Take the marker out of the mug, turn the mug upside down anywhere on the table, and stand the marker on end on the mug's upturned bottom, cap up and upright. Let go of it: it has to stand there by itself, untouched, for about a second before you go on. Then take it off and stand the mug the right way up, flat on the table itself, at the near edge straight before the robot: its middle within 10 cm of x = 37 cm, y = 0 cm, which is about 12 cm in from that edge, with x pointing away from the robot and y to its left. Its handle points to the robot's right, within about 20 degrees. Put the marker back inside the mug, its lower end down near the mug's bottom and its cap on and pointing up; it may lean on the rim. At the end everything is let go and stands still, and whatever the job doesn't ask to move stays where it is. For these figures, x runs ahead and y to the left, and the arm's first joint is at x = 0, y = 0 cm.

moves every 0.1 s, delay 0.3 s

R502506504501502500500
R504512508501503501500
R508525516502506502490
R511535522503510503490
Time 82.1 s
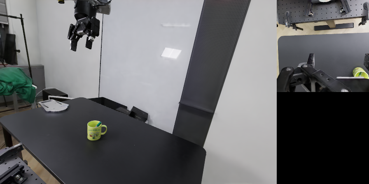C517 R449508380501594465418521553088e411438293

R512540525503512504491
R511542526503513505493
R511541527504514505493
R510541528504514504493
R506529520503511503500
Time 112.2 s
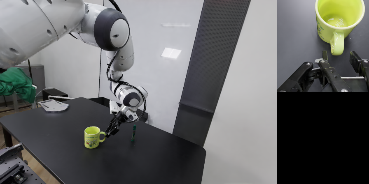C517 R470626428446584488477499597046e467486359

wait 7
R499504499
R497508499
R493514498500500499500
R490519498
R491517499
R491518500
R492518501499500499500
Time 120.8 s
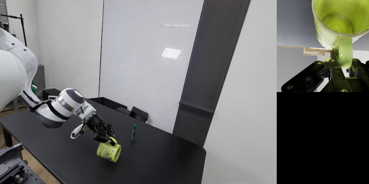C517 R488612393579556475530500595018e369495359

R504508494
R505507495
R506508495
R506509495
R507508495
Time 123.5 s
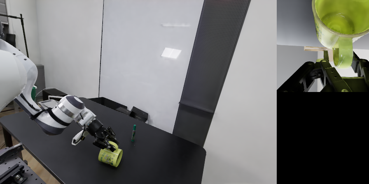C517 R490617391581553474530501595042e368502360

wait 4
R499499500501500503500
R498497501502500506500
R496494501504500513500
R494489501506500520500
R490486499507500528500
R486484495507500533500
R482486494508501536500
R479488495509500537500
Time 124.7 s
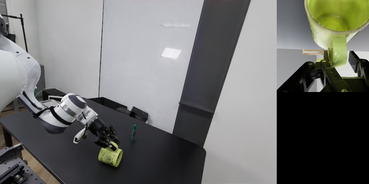C517 R491616394577560478529498596042e375495362

R477491497509499536500
R475494499510498535500
R475494502510498533500
R477492504510497530500
R480490506510497526500
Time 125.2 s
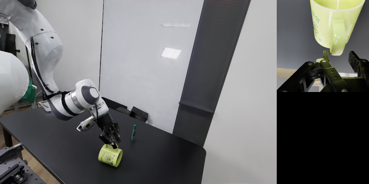C517 R490614392549585482532501595042e400472362

R483488507510497523500
R484488506510497521500
R485489505509497520500
R486489504508498520500
R487488504508498520500
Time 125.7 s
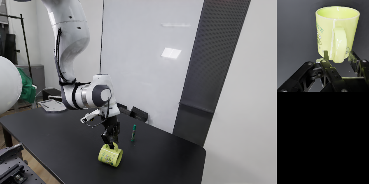C517 R486615393518598492532502595042e432458353

R489488505509498522500
R491487508510498523500
R493488509510498525500
R494489511511498526500
R494491512511498526500
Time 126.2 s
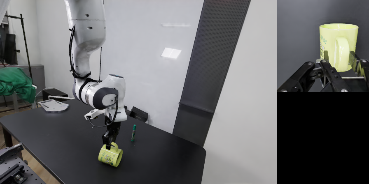C517 R481616392493600499532503595042e448455344

R494494514512498527500
R493499515512499527500
R493502517512499527500
R494503518512500524500
R495503519512500522500
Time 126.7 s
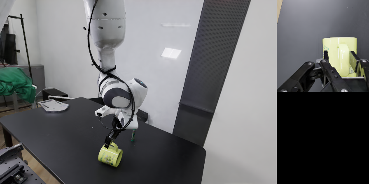C517 R479613391461592509531504595042e461456335

R496501519511500519500
R497499519511500516500
R499498519510500512500
R499496519509500508500
R499499518508500505500
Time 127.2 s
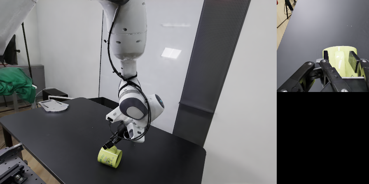C517 R477614391438577515530506595042e473464332

R499500517507500503500
R500500515506500502500
R500501514506501501500
R501502514506501501500
R501502514506500501500
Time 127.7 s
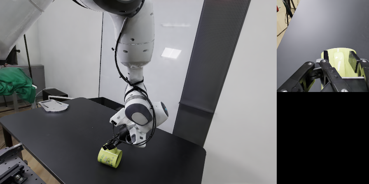C517 R476616392433572517529505595042e477468332

R502502514506500500500
R503503514506500500500
R503501513506501500500
R503500513506501500500
R503499513506501500500
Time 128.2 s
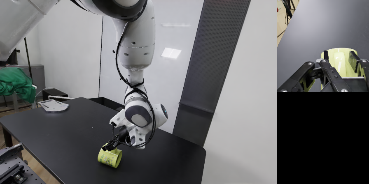C517 R476618392432572517529505595042e478469333

R504498513506500499500
R504498513506500499500
R504498513506500499500
R502498511505501500500
R501499508503501500500
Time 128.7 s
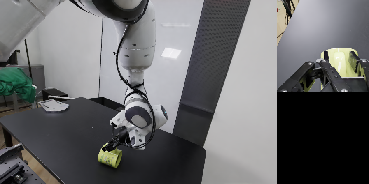C517 R476618393432571517529505596042e479470333

R500500504
hold
hold
hold
hold
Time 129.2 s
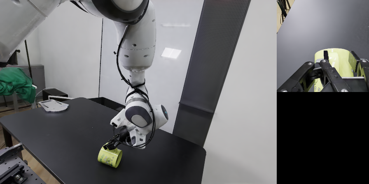C517 R476618395433571521530501595042e479470333

hold
hold
R500500500500500500460
R500500500500500500460
R500500500500500500460
R500500500500500500476
